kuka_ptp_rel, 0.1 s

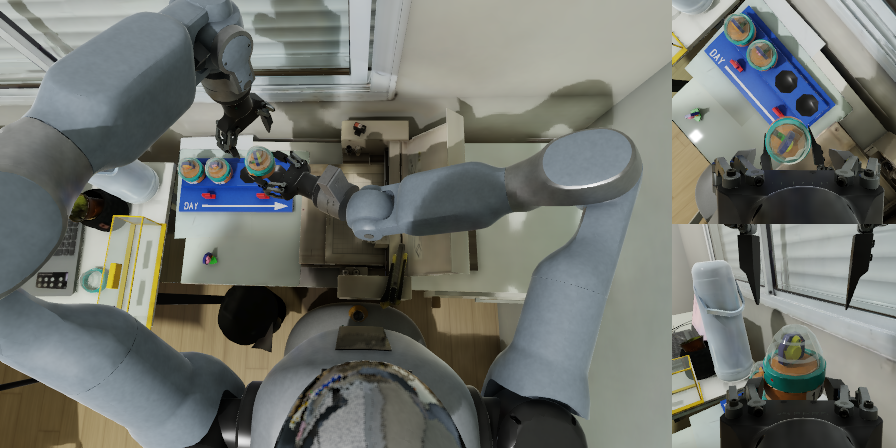R joints -143 -71 85 109 97 20 24, 461 220 206, 46 83 -32, 86 -51 -9, 64. L joints 93 72 -50 -88 126 19 -69, 472 213 294, -8 4 -100, 74 -67 -9, 80. Camera 145 9 1002, 22 5 -97, 1 -100 -5

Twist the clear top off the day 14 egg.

R: PTP_REL {A1 0.03, A2 0.01, A3 0.02, A4 0.01, A5 0.06, A6 -0.08, A7 -0.02}
R: GRIP(23.1)
L: PTP_REL {A1 0.33, A2 0.17, A3 0.08, A4 -0.73, A5 0.79, A6 -0.33, A7 0.99}
L: GRIP(80.4)
